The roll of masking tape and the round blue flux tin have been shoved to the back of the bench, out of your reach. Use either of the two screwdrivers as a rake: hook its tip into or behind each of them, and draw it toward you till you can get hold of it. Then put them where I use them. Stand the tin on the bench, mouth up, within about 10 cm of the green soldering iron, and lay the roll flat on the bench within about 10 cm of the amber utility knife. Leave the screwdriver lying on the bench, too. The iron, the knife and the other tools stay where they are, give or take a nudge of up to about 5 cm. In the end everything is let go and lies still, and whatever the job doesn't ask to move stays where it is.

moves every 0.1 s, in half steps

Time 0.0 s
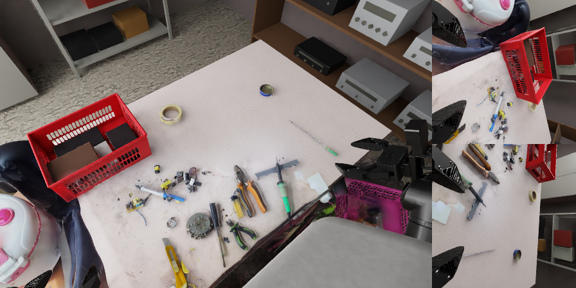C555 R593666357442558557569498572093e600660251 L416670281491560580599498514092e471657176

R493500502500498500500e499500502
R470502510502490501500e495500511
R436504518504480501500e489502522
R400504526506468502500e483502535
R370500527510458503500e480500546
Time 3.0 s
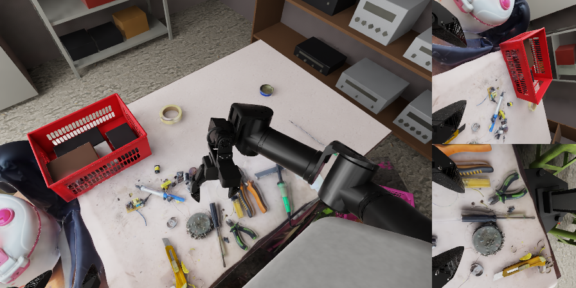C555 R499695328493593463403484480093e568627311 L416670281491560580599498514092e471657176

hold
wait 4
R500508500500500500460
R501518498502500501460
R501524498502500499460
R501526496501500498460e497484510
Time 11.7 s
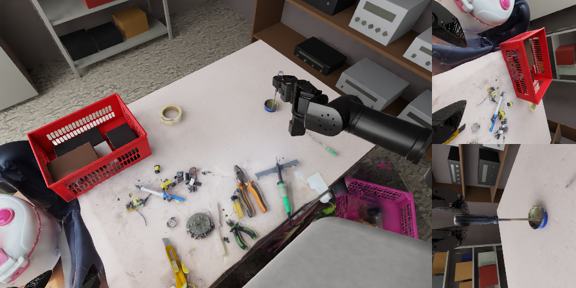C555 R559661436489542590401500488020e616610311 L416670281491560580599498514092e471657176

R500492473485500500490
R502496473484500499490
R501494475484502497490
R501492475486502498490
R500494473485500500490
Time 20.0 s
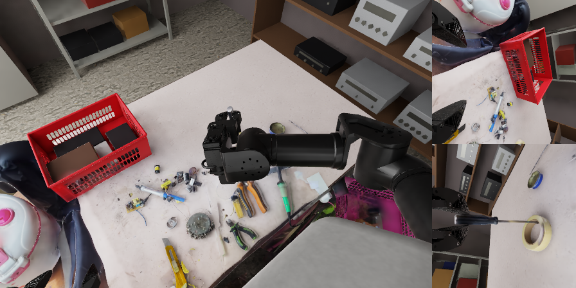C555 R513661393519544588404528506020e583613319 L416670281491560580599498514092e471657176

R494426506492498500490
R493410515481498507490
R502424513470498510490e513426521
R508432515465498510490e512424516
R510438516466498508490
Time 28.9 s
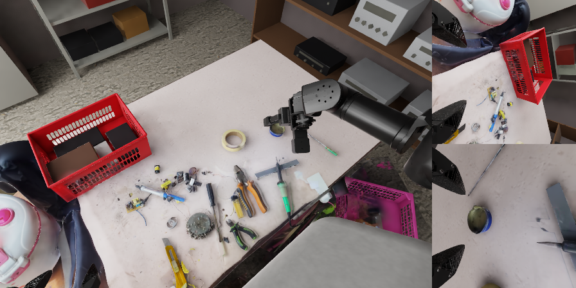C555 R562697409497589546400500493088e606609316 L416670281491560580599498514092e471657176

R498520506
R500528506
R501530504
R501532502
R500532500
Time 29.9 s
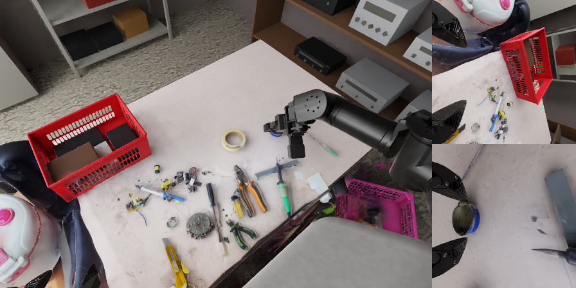C555 R561706410497589546400501492061e601612317 L416670281491560580599498514092e471657176

R502502501500500500460
R502502499500500500460
R501502498500500500460
R502502499500500500460
R503478497
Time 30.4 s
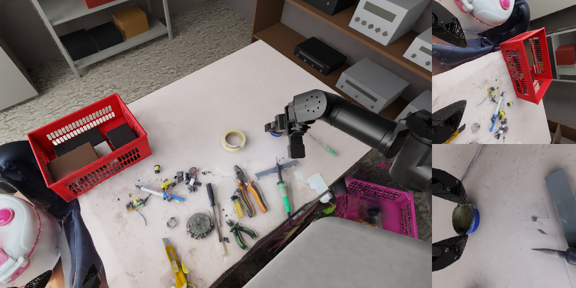C555 R562706410497589546400501492056e603612316 L416670281491560580599498514092e471657176

R504456495
R502424486502494501490
R501408475501486502490
R507410456501476502490
R509416444504470501490
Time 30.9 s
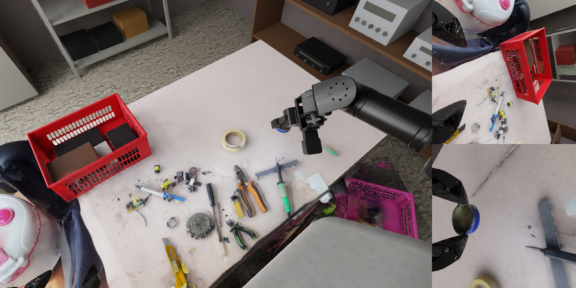C555 R564689402492589545402501480056e616605313 L416670281491560580599498514092e471657176

R508426440502470501490
R505430443501472502490
R500454471501484502490
R502480494
R496496501
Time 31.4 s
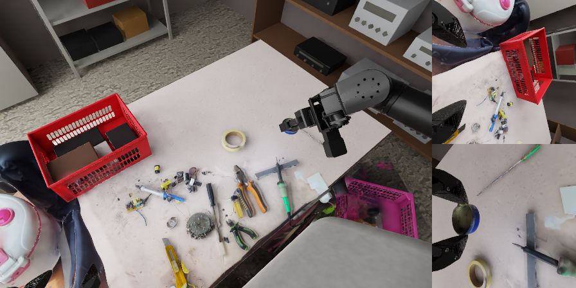C555 R565679393485589544406500466056e627599308 L416670281491560580599498514092e471657176

R498496501
R498496501
R498496501
R498496501
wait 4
R506504495502496499490e508500494
R518518481505488497490e525496480
R537536455506480495490e548492460
R547552420506468494490e566484443
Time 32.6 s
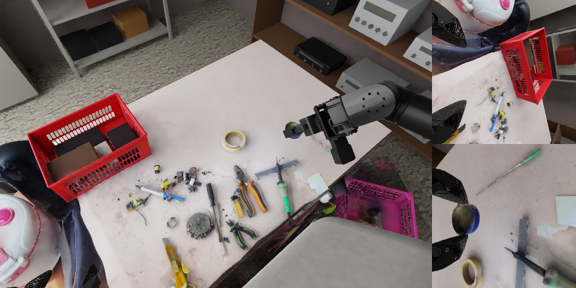C555 R569682388480587546411504455056e633597303 L416670281491560580599498514092e471657176

R543558386504458495490e572476430
R534558354497452495490e570468421
R522548333492450498490e561464422
R509536331489454501490e549462427
R505524353489464501490e535466440
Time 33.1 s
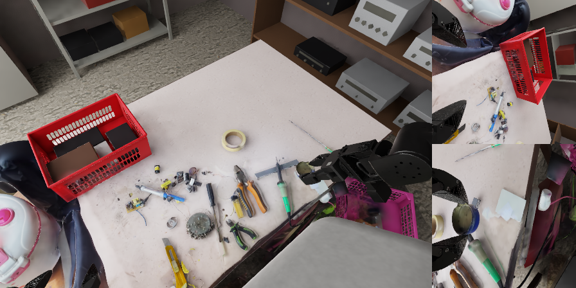C555 R574692352465588532436503423056e648590285 L416670281491560580599498514092e471657176

R500514404491478501490e519478464
R500506458496492501490e508490486
R500502492
hold
hold
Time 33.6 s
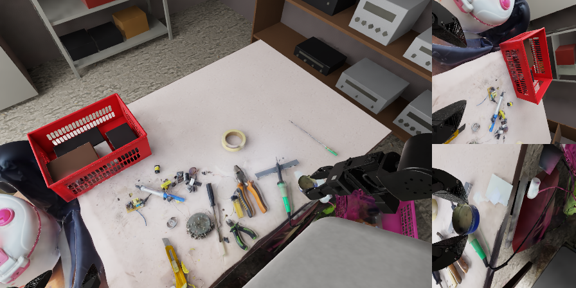C555 R574694343463589527442500419056e650587282 L416670281491560580599498514092e471657176

hold
R502510501
R502522501
R502530499
R501532498
R501532498
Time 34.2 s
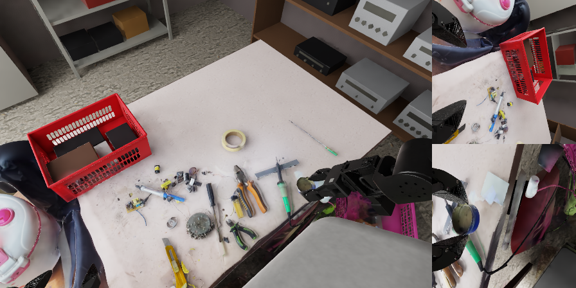C555 R574699344462588528442501419056e649589283 L416670281491560580599498514092e471657176

R502532499
R502532499
R502532499
R503528497
R502524499
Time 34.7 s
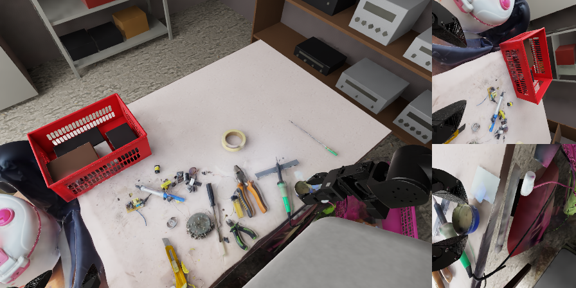C555 R574705344463589528442501419056e648592285 L416670281491560580599498514092e471657176

R502514499500500500514
R501506498500500500513
R502504499500500500512
R502502499500500500505
R502502499
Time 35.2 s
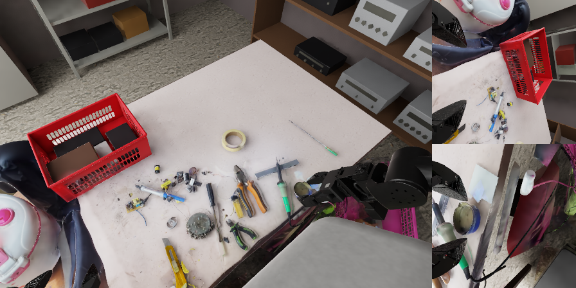C555 R574706344462588528442501419068e647592285 L416670281491560580599498514092e471657176

R502502499
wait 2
R501472498
R500442500
R481408521502510501478
R464396537502518501478
R444400552504524501482
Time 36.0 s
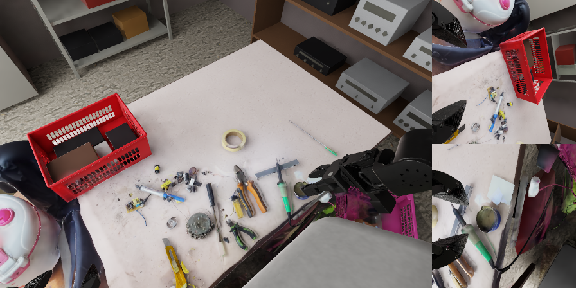C555 R572690346467590530433500425050e648588284 L416670281491560580599498514092e471657176

R441412557506530502493
R459448538503518503500
R485480516
hold
R496498501
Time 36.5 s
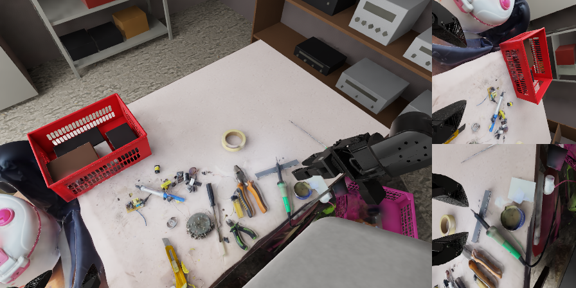C555 R565682352469589534426500433046e646590288 L416670281491560580599498514092e471657176

R496498501
hold
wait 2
R496502505e497502503
R487508521e488510517
R473516542e472522536
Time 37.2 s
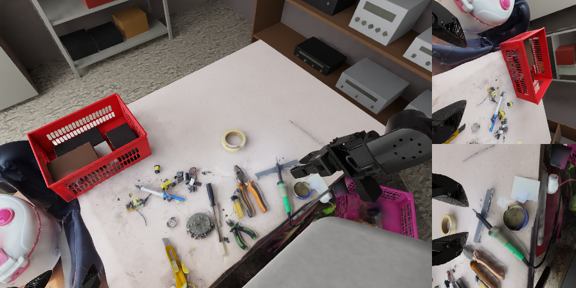C555 R563683355469589534426500433046e643592292 L416670281491560580599498514092e471657176

R456522562499502502500e457532554
R441526576e441538564
R429532583497502503500e424540571
R415534581e408538575
R405532578498502499500e394534572
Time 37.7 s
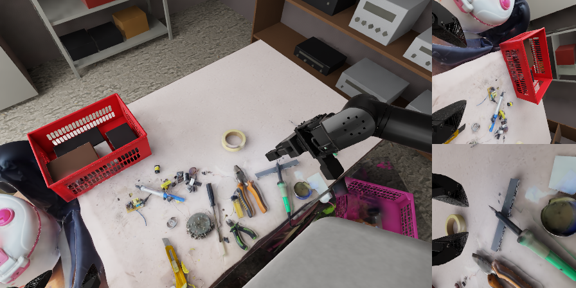C555 R546690374468589534425498434046e625600308 L416670281491560580599498514092e471657176

R395528570497500497500e382528566
R392524561e376522558
R397518550499500498500e378514544
R405514538497500495500e383508533
R412508528499500496500e391504523
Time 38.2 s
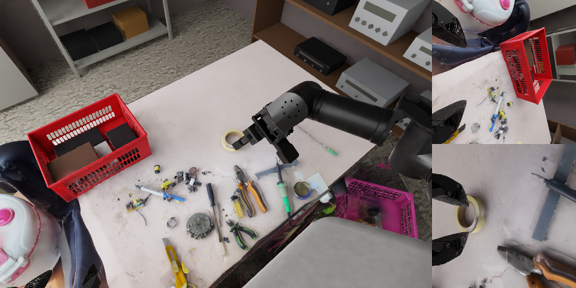C555 R520695387471590532425499434046e597605320 L416670281491560580599498514092e471657176

R427504520501500496500e410500513
R448504511e433498507
R470500508e457498504
R491500503e481500501
hold
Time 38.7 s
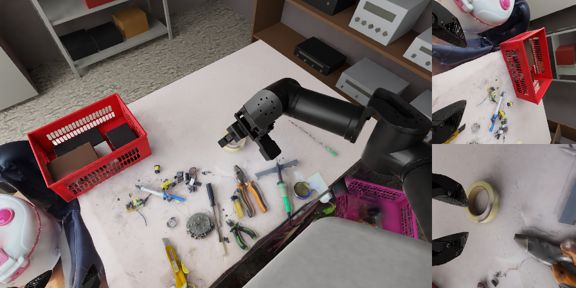C555 R511695389472590532425500434046e584605322 L416670281491560580599498514092e471657176

hold
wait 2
R499512502499500498494
R499522504499500498494
R497528503500500500495
R499530504
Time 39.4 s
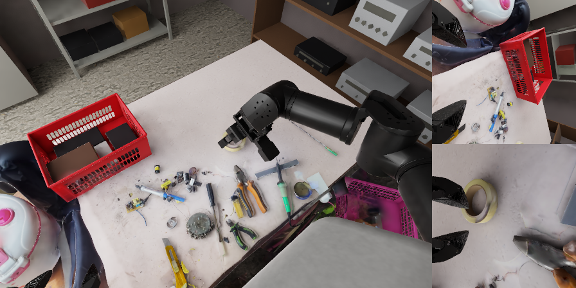C555 R510699390472591532425500434041e582606321 L416670281491560580599498514092e471657176

R500532500
R499530498
R501526498
R500522500
R498512499500500500460
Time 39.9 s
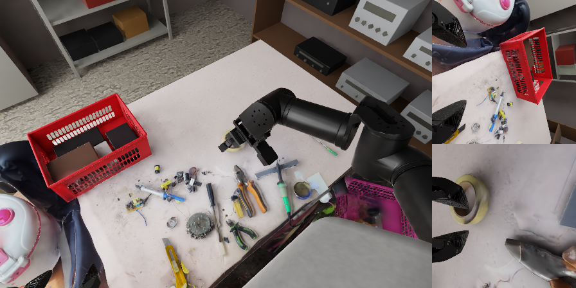C555 R510705390473591532425500434036e580609321 L416670281491560580599498514092e471657176

R498506499500500500460
R498502499500500500469
R500502500500500500488
R500500500500500500487
R500500500500500500487
R499476498
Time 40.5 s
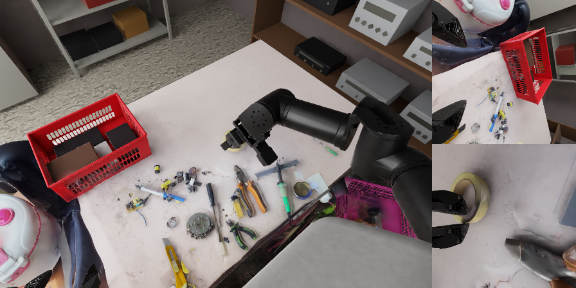C555 R510705390473591531425500434013e581608321 L416670281491560580599498514092e471657176

R499452496
R494420486502494501490
R492404472502490501490
R485404452501482502490
R484408443501478502490
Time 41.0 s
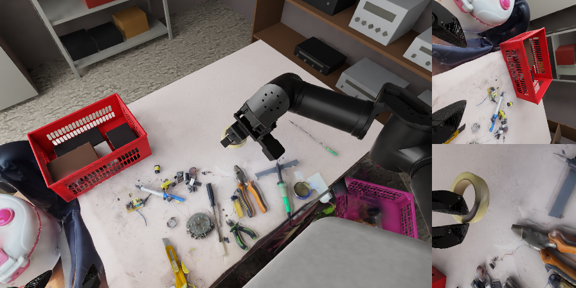C555 R509687381471591528431500427013e589602322 L416670281491560580599498514092e471657176

R486414435502478501490
R486414437503478503490
R486420442501478502490
R491426447502480501490
R492452472502488501490
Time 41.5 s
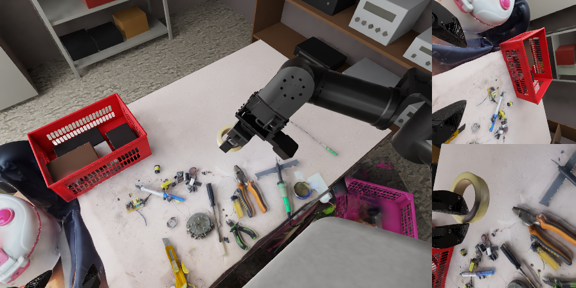C555 R506669366466591522445500416013e596595322 L416670281491560580599498514092e471657176

R497478495
R501496502
hold
R499496502
R499496502
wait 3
R497506491502498501490e502504499
R485526460503490497490e498514499
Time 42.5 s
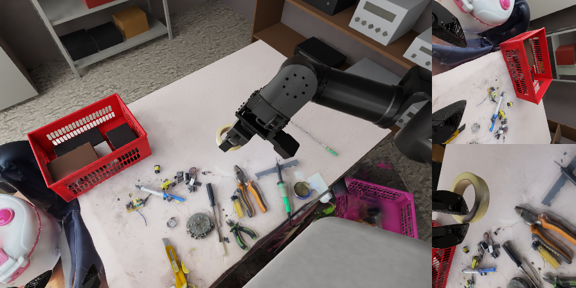C555 R506668364465591523447501415013e596595322 L416670281491560580599498514092e471657176

R472554412502478492490e490526499
R460574364501466490490e482538497
R455580325500458492490e480546496
R459578297499454496490e480552492
R469570279496452499490e480556490
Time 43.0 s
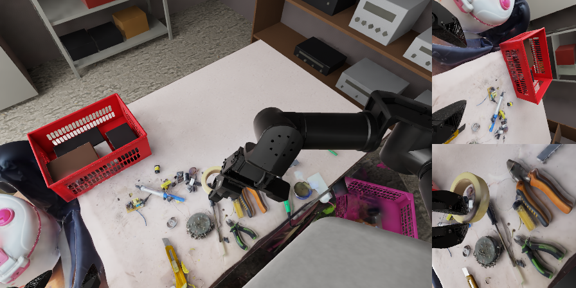C555 R496685327464592514476506403013e593604321 L416670281491560580599498514092e471657176

R481554273494454500490e481554488
R492534284493458504490e481550486
R501518310491464508490e488544486
R507506352494474506490e491534487
R506502406496484505490e492522491
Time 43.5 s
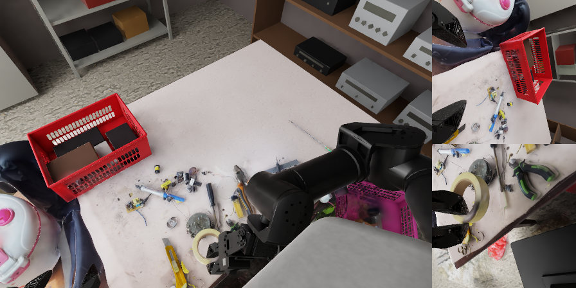C555 R495691283459591499506501400013e589614318 L416670281491560580599498514092e471657176

R503500457498492501490e495510496
R501502490
hold
hold
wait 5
R501508498
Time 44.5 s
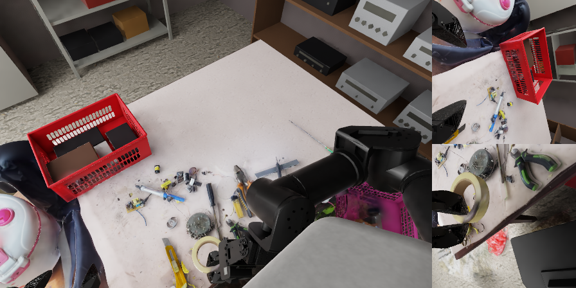C555 R495691280459591498508501400013e589616318 L416670281491560580599498514092e471657176

R501518498
R502526499
R501528498
R501528498
R501528496
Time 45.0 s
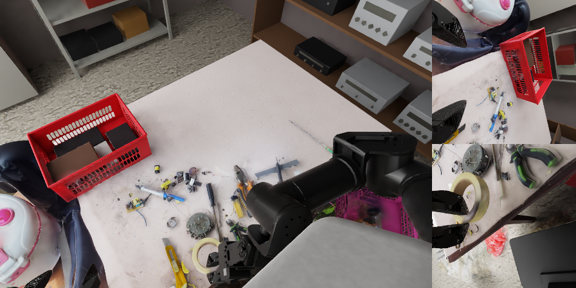C555 R495697280458591498508501400013e589619316 L416670281491560580599498514092e471657176

R503528497
R503528497
R503526497
R502528499
R501524498
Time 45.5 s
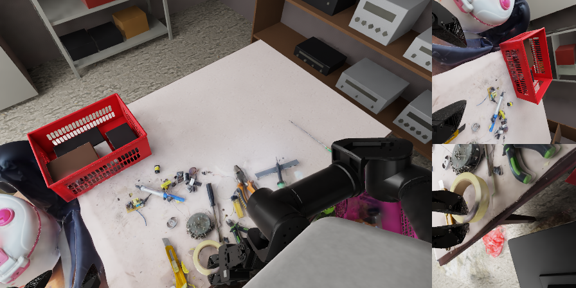C555 R496704280459591498508501400013e590621315 L416670281491560580599498514092e471657176

R501518496
R501510496498500501515
R501504498498500501515
R502502501500502500513
R502500499500500500506
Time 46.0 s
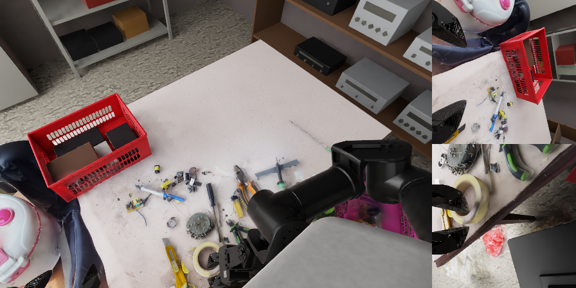C555 R495705280458591497508501400026e590622314 L416670281491560580599498514092e471657176

hold
hold
hold
hold
R499476502
R499452502
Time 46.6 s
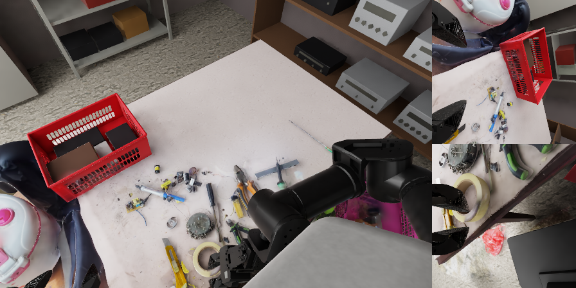C555 R496703279459591496508500400027e591620315 L416670281491560580599498514092e471657176

R505424510502500501540
R518410516502500501540
R532406526501500502540
R542410534501500502526
R544418534504500501514
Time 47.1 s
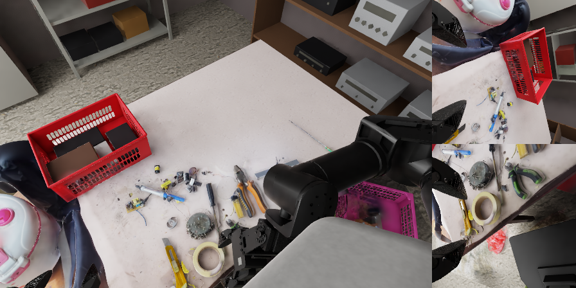C555 R504682283459591496508499400075e598609319 L416670281491560580599498514092e471657176

R539422531504500501506
R521454519
R503484509
hold
hold
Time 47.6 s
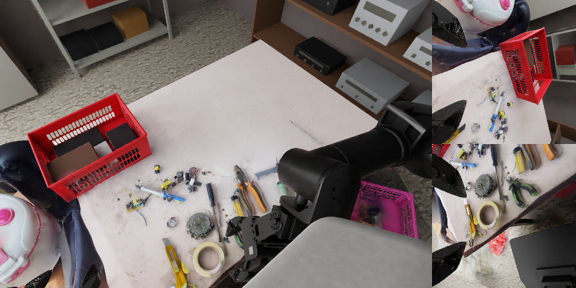C555 R508674287458591498507501400079e603603319 L416670281491560580599498514092e471657176

hold
hold
hold
hold
hold
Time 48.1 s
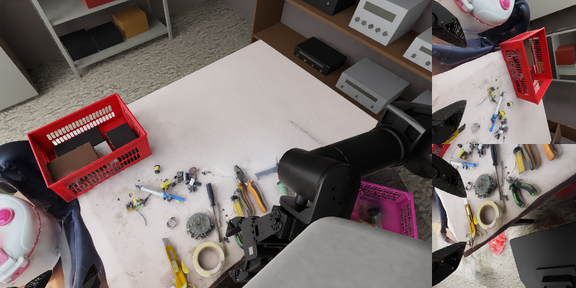C555 R507674287458591498508501400079e603603319 L416670281491560580599498514092e471657176

hold
hold
hold
hold
hold
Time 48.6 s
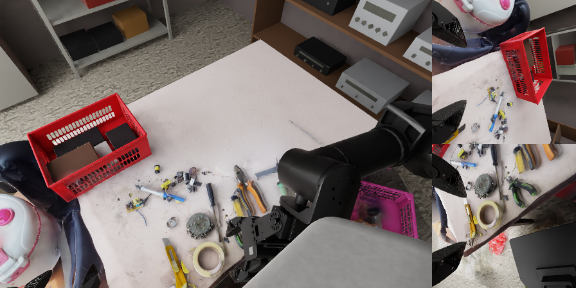C555 R508674286458591498508501400079e603603319 L416670281491560580599498514092e471657176

done
